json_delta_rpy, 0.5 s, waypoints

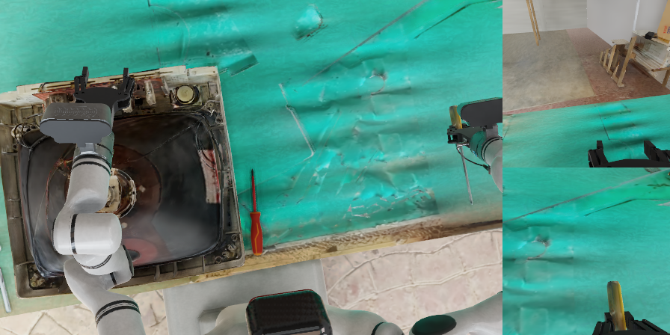R 361 -508 86, 34 -9 -94, 1 -99 10, 21. L 520 226 373, 81 -13 -57, -16 -99 -1, 62. Camera 253 97 1449, 7 -9 -99, -15 -99 8

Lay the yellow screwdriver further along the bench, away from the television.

{"right": {"position": {"x": 1.8, "y": -19.7, "z": -15.2}, "rotation": {"roll": 0.4, "pitch": 0.2, "yaw": 0.2}, "grip": 0.00}}
